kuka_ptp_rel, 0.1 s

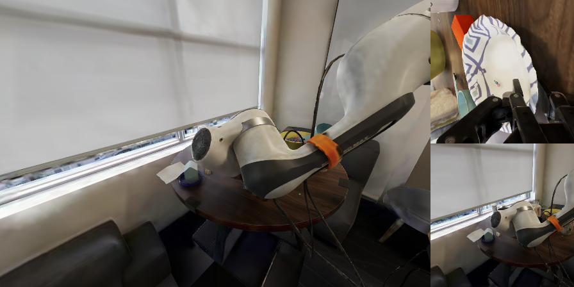R joints 14 34 20 -88 -50 84 49, 590 127 22, -3 -77 -64, 3 64 -77, 24. Camera 379 552 353, 68 -63 -39, -70 -71 -7

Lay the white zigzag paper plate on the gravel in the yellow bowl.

PTP_REL {A1 -0.01, A2 -0.05, A3 -0.01, A4 -0.08, A5 0.02, A6 0.03, A7 0.01}
GRIP(23.2)
